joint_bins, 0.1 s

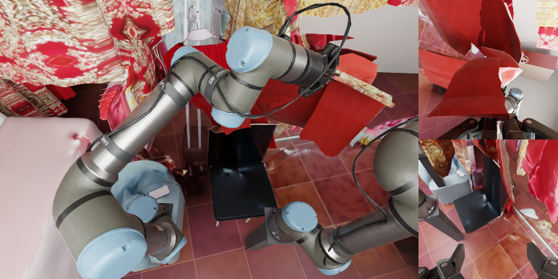R joints -144 -106 -63 -125 119 -132, 293 -710 1232, 19 59 -79, 95 -32 0, 88. L joints -135 -80 -79 -50 69 -93, 243 -256 1524, 36 -82 -45, 39 -31 87, 5. Camera -191 47 1896, 52 1 -85, 4 -100 1

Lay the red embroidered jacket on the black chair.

128 128 128 128 128 128 254 127 126 139 120 129 125 1
